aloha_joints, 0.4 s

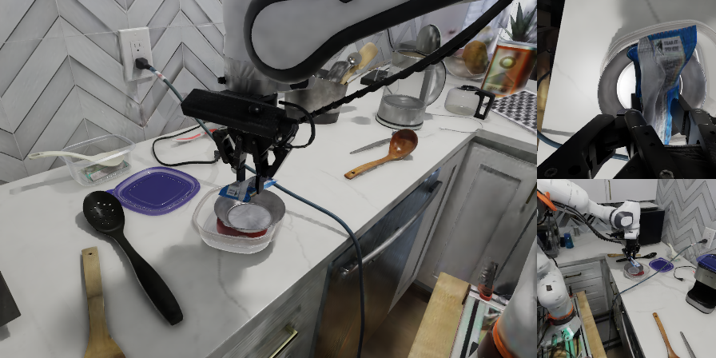R joints 4 -14 7 -129 1 117 89, 472 97 134, 1 0 -100, 98 18 0, 32. Camera 159 509 468, 47 -70 -53, -81 -58 6
[0.076, -0.236, 0.119, -2.256, 0.024, 2.048, 1.558, 0.37]

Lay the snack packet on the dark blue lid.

[0.070, -0.055, 0.140, -2.083, -0.087, 2.082, 1.650, 0.00]
